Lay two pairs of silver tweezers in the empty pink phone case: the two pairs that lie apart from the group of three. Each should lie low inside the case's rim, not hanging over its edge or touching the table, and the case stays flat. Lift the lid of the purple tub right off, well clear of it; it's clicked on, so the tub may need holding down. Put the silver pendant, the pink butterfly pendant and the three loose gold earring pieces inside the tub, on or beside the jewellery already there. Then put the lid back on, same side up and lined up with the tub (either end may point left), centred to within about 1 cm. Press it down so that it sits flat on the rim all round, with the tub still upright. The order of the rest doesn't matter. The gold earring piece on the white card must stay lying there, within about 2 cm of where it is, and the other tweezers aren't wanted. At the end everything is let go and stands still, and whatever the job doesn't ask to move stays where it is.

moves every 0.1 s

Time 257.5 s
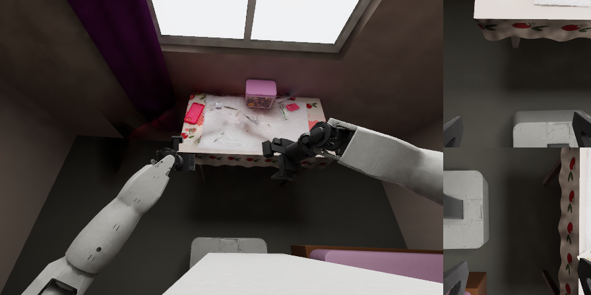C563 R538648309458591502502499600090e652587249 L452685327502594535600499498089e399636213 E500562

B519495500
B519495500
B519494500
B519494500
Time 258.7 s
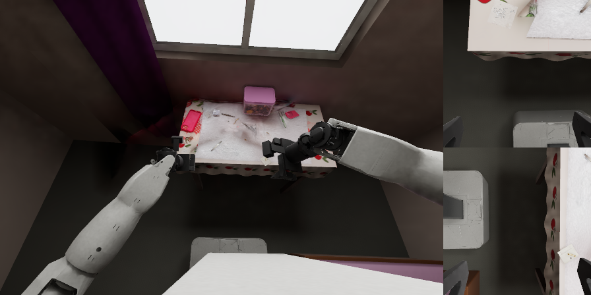C562 R542643309458591502502499600090e656583249 L456680326502594535600499499089e404631212 E500562

B519494500
B519494500
B519494500
B519495500
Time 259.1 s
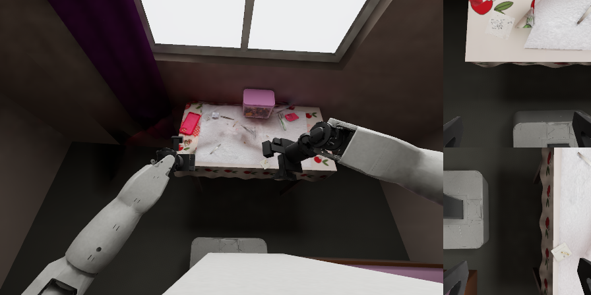C562 R544647310458591502503499600090e657586250 L458684328502594535600499498089e405635214 E500562

B519495500
B519495500
B519494500
B519494500
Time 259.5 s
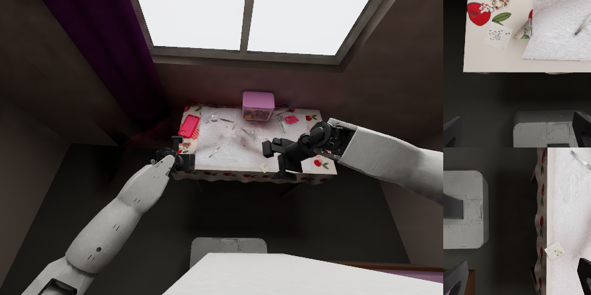C562 R546650310458591502502499600090e659590249 L460687327502594535600499498089e407638213 E500562

B519494500
B519494500
B518495500
B518495500
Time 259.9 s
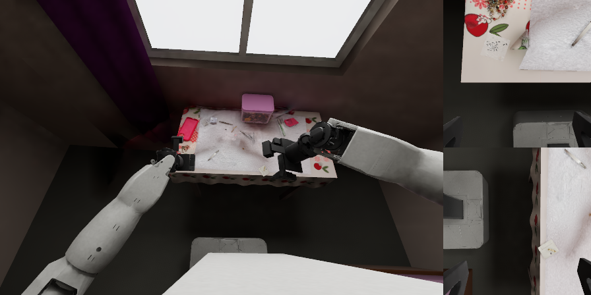C562 R544646311458591502502499600090e658585252 L458683327501594535600499499089e406634213 E500562

B518495500
B519494500
B519494500
B519494500
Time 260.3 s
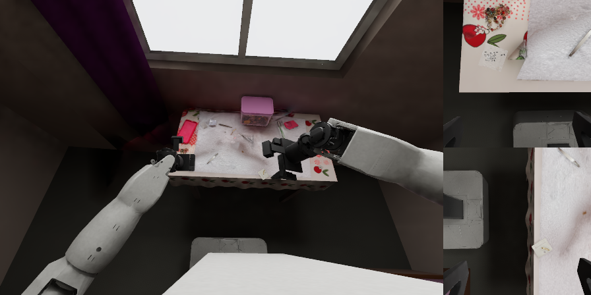C562 R546648314458591502503499600090e659587253 L460685332502594535600499498089e406636218 E500562

B519494500
B519495500
B519495500
B519495500
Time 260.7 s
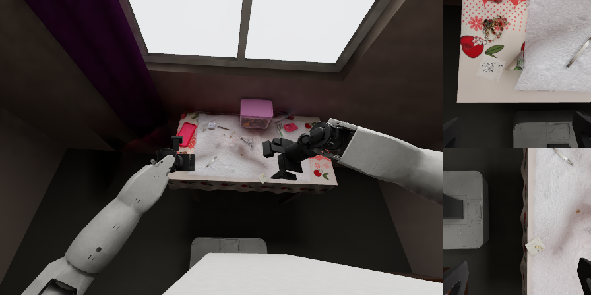C563 R543648310458591502502499600090e657587251 L457685327502594535600499499089e405636213 E500562

B519494500
B519494500
B519494500
B519494500
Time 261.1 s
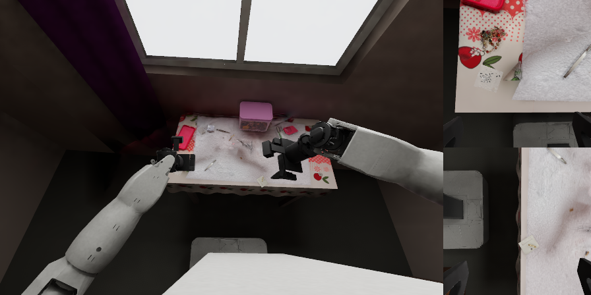C562 R544646312458591502502499600090e658585253 L458682329501594535600499499089e406634215 E500562

B519494500
B519494500
B519495500
B519495500
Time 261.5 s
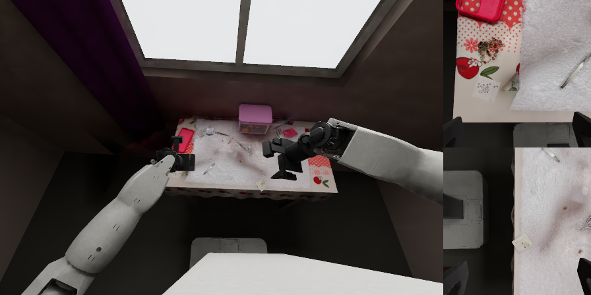C563 R543648308458591502502499600090e657587248 L457684325502594535600499499089e405636211 E500562

B519495500
B519494500
B519494500
B519494500
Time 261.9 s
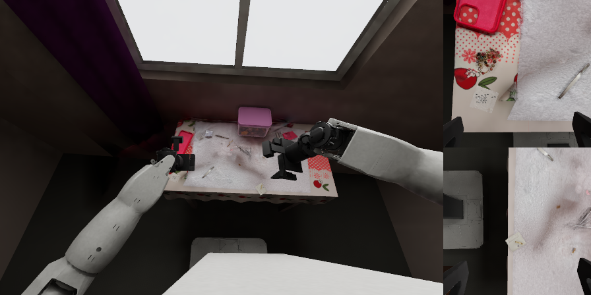C562 R545647309458591502501499600090e659586251 L459683326501594535600499499089e407635211 E500562

B519494500
B519495500
B519495500
B519495500
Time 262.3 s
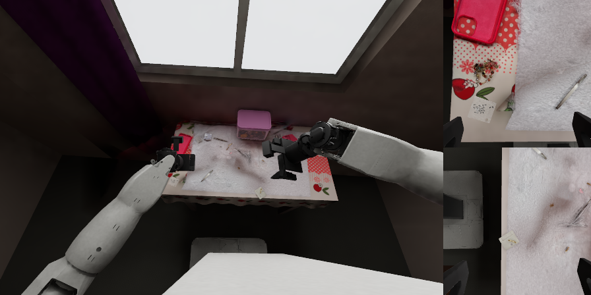C562 R543644310458591502502499600090e656583251 L457681328502594535600499499089e404632213 E500562

B519494500
B519494500
B519494500
B519494500
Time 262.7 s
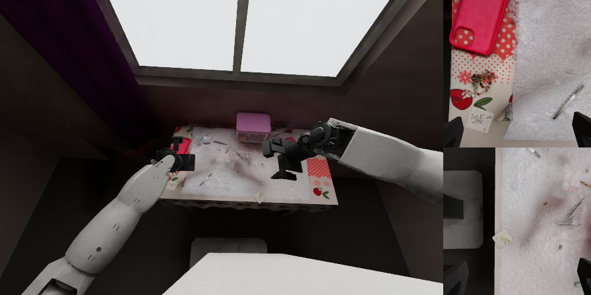C562 R544647314458591502503499600090e657586253 L458683332502594535600499497089e404635218 E500562

B519495500
B519495500
B519495500
B519494500
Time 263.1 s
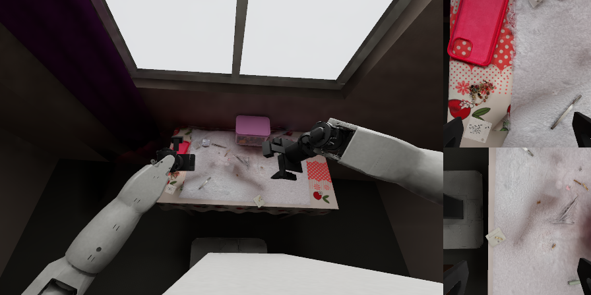C563 R540646305458591502503499600090e653585245 L454683323502594535600499498089e401634209 E500562

B519494500
B519494500
B519494500
B519494500
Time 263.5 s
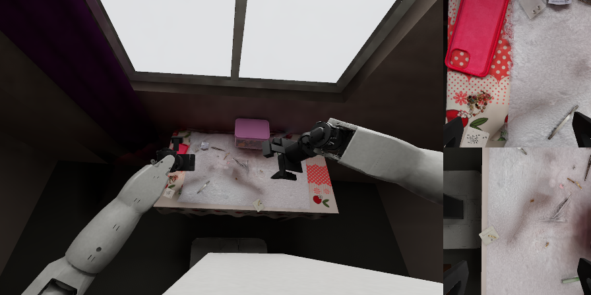C563 R540647310458591502503499600090e653586250 L454683328502594535600499498089e400635214 E500562

B519495500
B519495500
B519495500
B519494500
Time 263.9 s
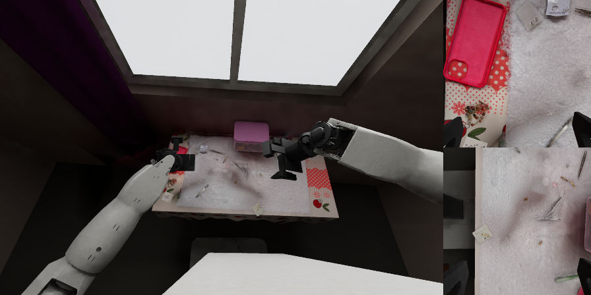C562 R544650311458591502502499600090e658589252 L459687328502594535600499499089e406638214 E500562

B519494500
B519494500
B519494500
B519495500
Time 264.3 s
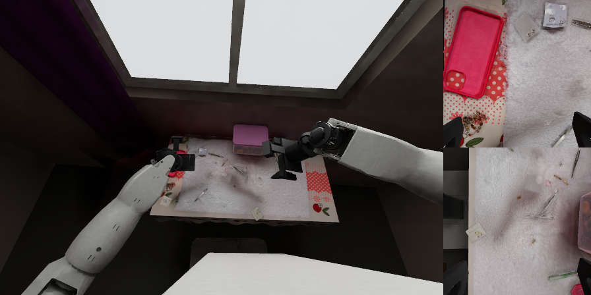C562 R544647310458591502502499600090e658586250 L458683326501594535600499499089e406635212 E500562

B519495500
B519495500
B519494500
B514495500
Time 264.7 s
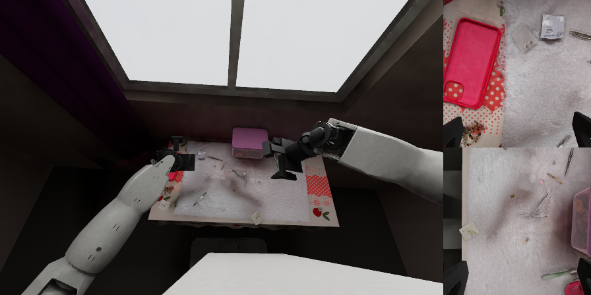C562 R544647311458591502502499600090e657586251 L458684328502594535600499499089e405635213 E500562

B509496500
hold
hold
hold
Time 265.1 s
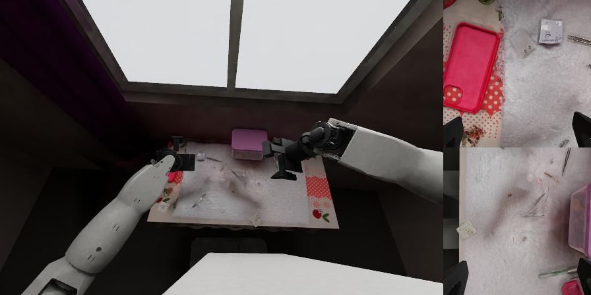C563 R543648308458591502503499600090e656588247 L457685325502594535600499498089e403636212 E500562

hold
R507508503500501503460 L506505488500508500460
R514516506500503505460 L513512476499515500460
R515516504499504503460 L506509479498512501460e463472508
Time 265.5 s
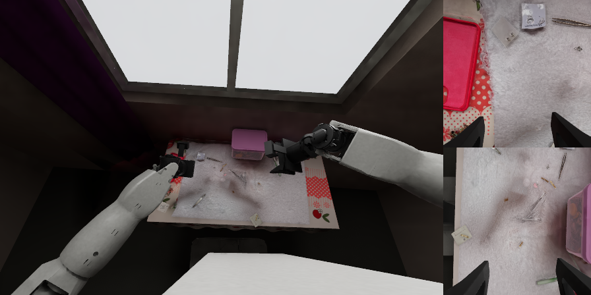C563 R545652309454589504504498600047e657588244 L462689319507594533599498485047e397632212 E500562

R518518503499504503460 L502508481499511502472e463470512
R516517506500503505462 L505505482501515502487
R513512505500503503478 L502502489502511501500
R517516504499504503500 L506506483500512500500e477476513
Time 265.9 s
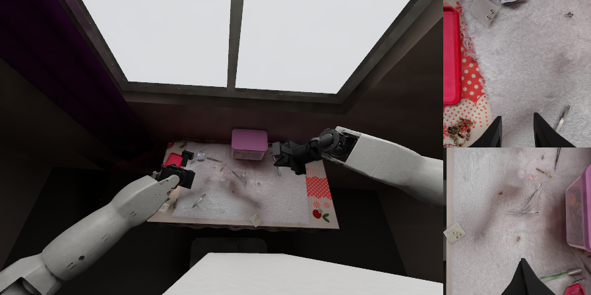C563 R550658311449586506508498600000e659588240 L464693311511594532595500468026e386624215 E500562

R516518505500504505500 L514511475499516500500e475473517
R514515503500503503500 L505504484500512501500
R517517503499504503500 L500501493502511502500
R516517505500504506500 L509506484501516501500e486481516
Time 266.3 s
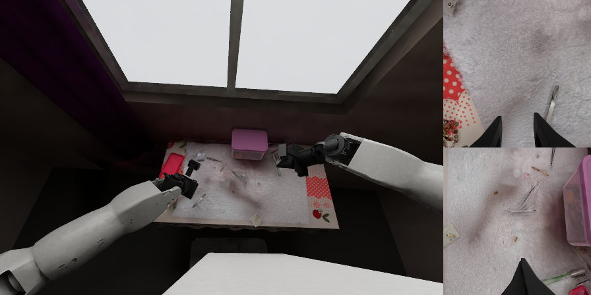C563 R554663313443582509512498599000e660588236 L468698303516595529587501450026e380617219 E500562

R514513505500503504500 L512507480499512500500e488482516
R517518503499503503500 L508507485500513500500
R515517505500504505500 L505507491502515500500
R513514504499504503500 L504505493501511500500
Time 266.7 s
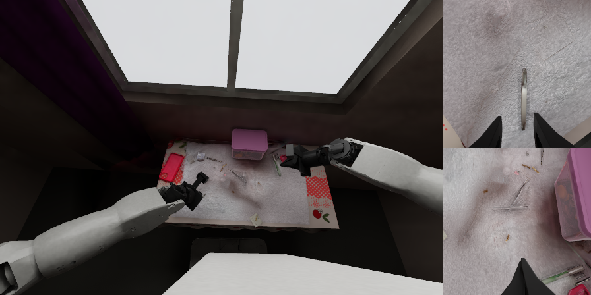C563 R560670316439578512517498599000e661588233 L473702294522595524575500434026e377613224 E500562

R511512500499502501500 L502510496500504500500e498494512
R507507501500501502500 L502514498e501497512
R507506502500501502500 L499512504
R508506502499502502500 L500508506
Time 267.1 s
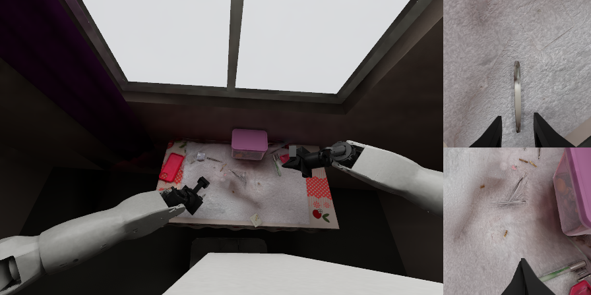C563 R562673316437577513518498598000e661588232 L473708292522595522573499432026e377612227 E500562

R506505501 L502508501
R504504500 L504507498e502499509
R503502501500501501500 L503507498e501497511
R503502501 L501504504
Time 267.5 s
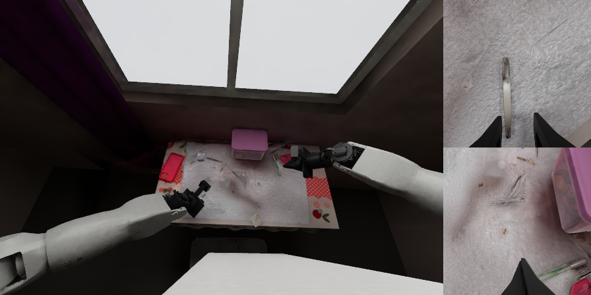C563 R564675317436576513519499598000e661589232 L474713290522595521573498432026e378612229 E500562

R503503500 L500502508501500500500
R504503501500501501500 L502504502
R502501500 L502502500
L502500499
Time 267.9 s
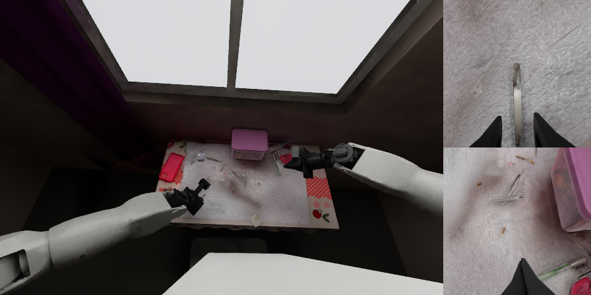C563 R565676317436575514520499598000e661589231 L473714292522595523573500432026e379613230 E500562

L502499500
L502498500
L501498500
L501498500
L501499501
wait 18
L502500502
L503501504500498501500
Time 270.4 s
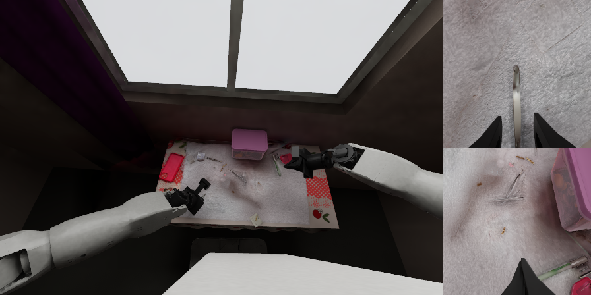C563 R565676317436575514520499598000e661589231 L474714292522595523573499432026e379613230 E500562

L503501505
L503503502
L499506500e500497507
L498506499e499496508
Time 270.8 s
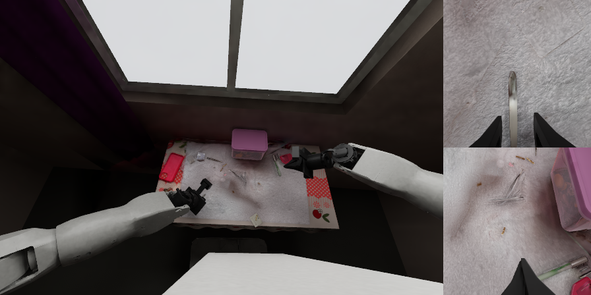C563 R565676317436575514520499598000e661589231 L475717291522595522574499432026e380615231 E500562

L498503503
L498503507
L499504503
L500503500
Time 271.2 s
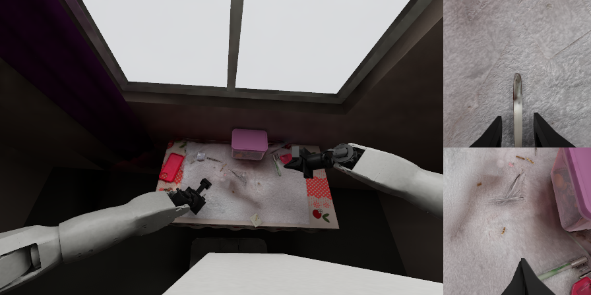C563 R565676317436575514520499598000e661589231 L475718293521595523574499433026e381615233 E500562

L500503500
L499503499e500496506
L500503499e499496507
L500500500
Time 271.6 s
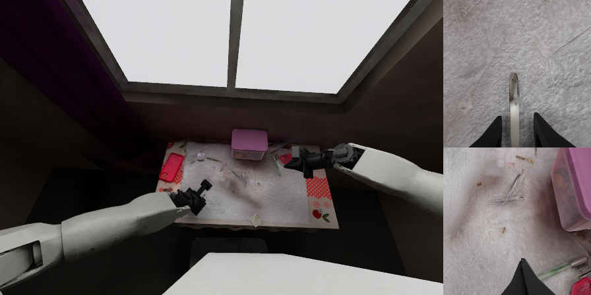C563 R565676317436575514520499598000e661589231 L475720292521595523574500433026e381614234 E500562

L500500500
hold
hold
L500501499500500500495
L500502500500500500495
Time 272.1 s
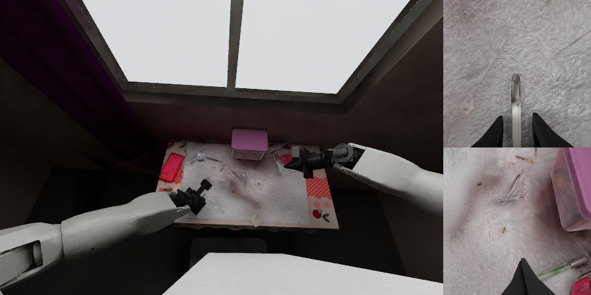C563 R565676317436575514520499598000e661589231 L475720293521595523574500433023e381614234 E500562

L500502499500500500492
L501502498499500500492
L502501498499500499492
L503501498499500499494
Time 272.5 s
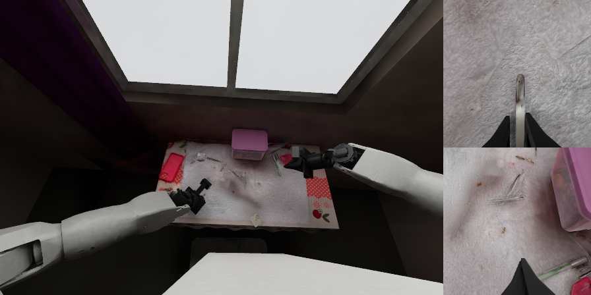C563 R565676317436575514520499598000e661589231 L474720294520595524574501433012e381614235 E500562

L503501497499500499495
L503501497499500499495
L504501496499500499495
L504501496499500499495
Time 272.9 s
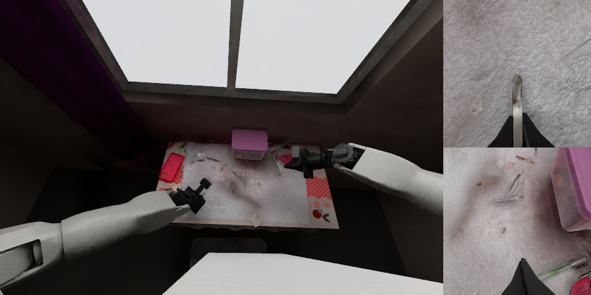C563 R565676317436575514520499598000e661589231 L474720294520595524574501433008e381614235 E500562

L504501496499500499495
L504501496499500499495
L504501496499500499506
L504501496
L504501496
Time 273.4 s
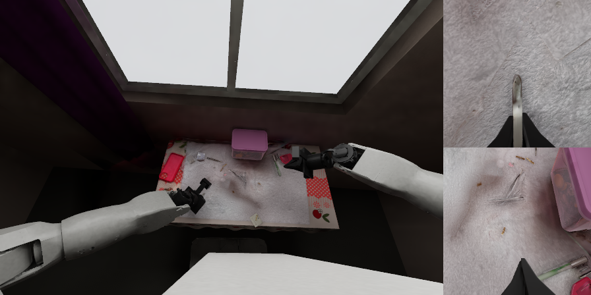C563 R565676317436575514520499598000e661589231 L474720294520595524574501433008e381614235 E500562

L504501496
L504501496
L504501496
L502479498
L500458500
L489462513500497499500
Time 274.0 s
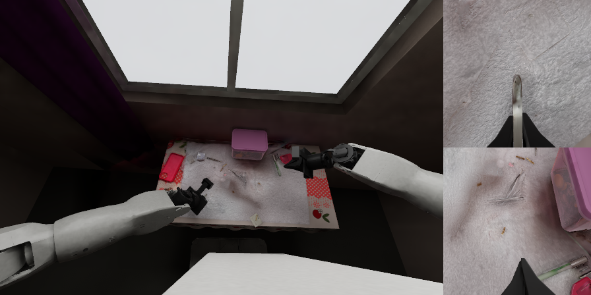C563 R565676317436575514520499598000e661589231 L476711293523595521574497433008e379612234 E500562

L472479528502493501500
L469490529501492502500
L473493525500492501500
L474495527500492501500
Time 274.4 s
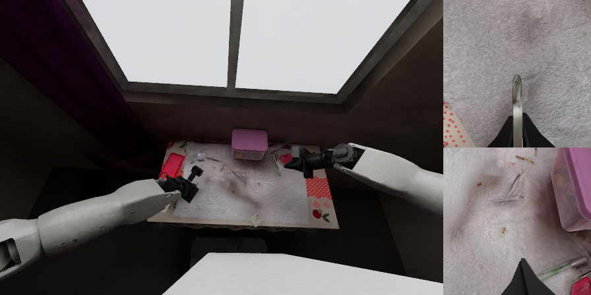C563 R565676317436575514520499598000e661589231 L466707304520595524581498441008e376607235 E500562

L473496527500492501500e495489509
L472495529500493501500e495488510
L471493532501493501500
L471494532501492501500
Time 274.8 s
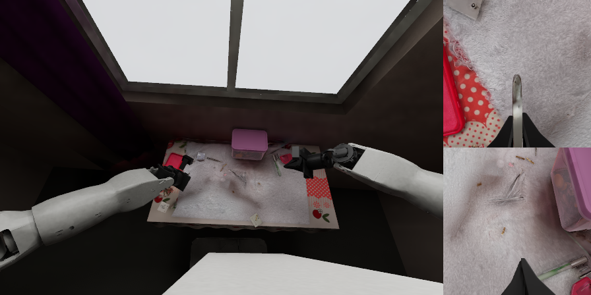C563 R565676317436575514520499598000e661589231 L456706316516595527587500450008e375605238 E500562

L474495528500492500500
L474496527500492500500
L474495527500493500500
L474499528500493500500
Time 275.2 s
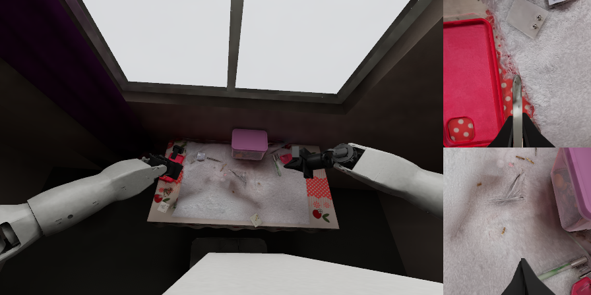C563 R565676317436575514520499598000e661589231 L447706327513595528591499459008e375604240 E500562

L474502528500492500500
L477504525500492501500
L490502514500496500500e502497510
L499508505e503498509
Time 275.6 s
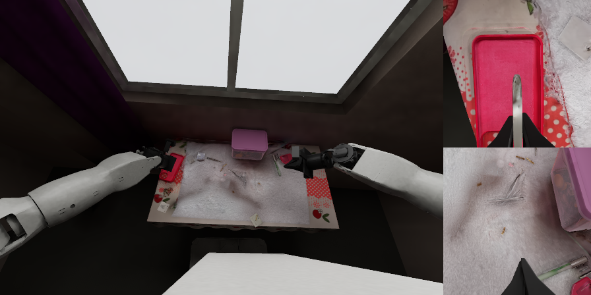C563 R565676317436575514520499598000e661589231 L439708335510595529594500467008e376604243 E500562

L500512503
L498513504
L500513500
L501510500
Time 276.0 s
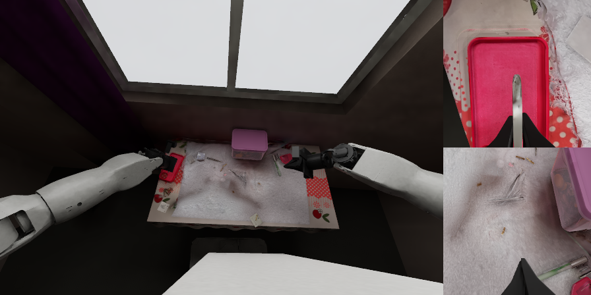C563 R565676317436575514520499598000e661589231 L439713336510595530595500467008e378605245 E500562

L501508500
L500507499
L500507498
L500508498
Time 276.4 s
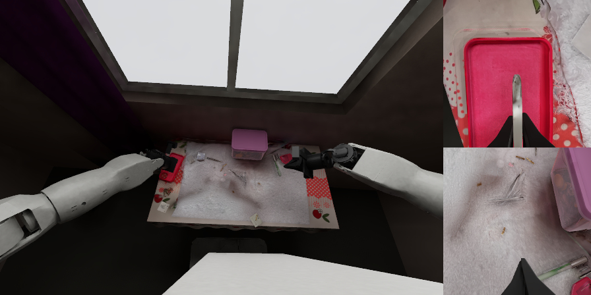C563 R565676317436575514520499598000e661589231 L439716337510595530595500467008e379606246 E500562

L500507498
L501504498
L501501498
hold
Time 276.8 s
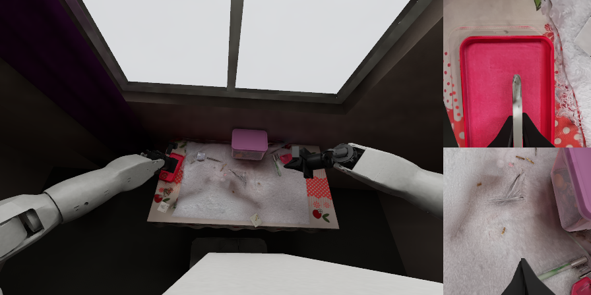C563 R565676317436575514520499598000e661589231 L439717336510595530595500467008e380607246 E500562

hold
hold
hold
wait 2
L500499500500500500514
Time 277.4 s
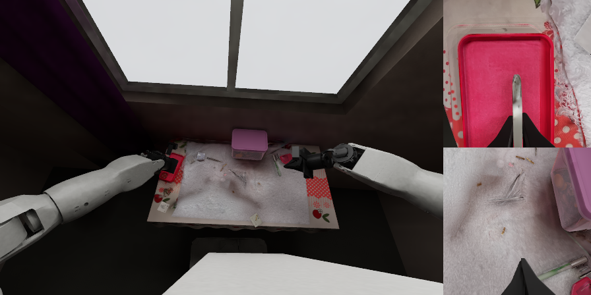C563 R565676317436575514520499598000e661589231 L439717336511595530595500467010e380607246 E500562

L500499500500500500512
L500499500500500500508
hold
hold
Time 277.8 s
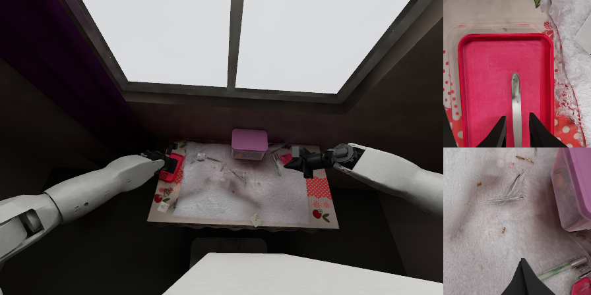C563 R565676317436575514520499598000e661589231 L439717336511595530595500467019e380607246 E500562

hold
L502477501
L504455501
L509458503501507499500
L509473508502513500500
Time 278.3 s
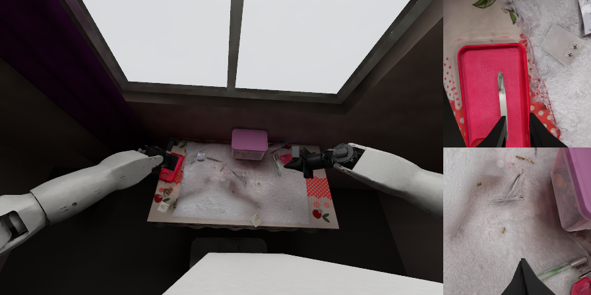C563 R565676317436575514520499598000e661589231 L442706336514595529592499461019e376603245 E500562

L513488507501516500500
L522492506501518498500
L525494507501518499500
L525493510502518499500
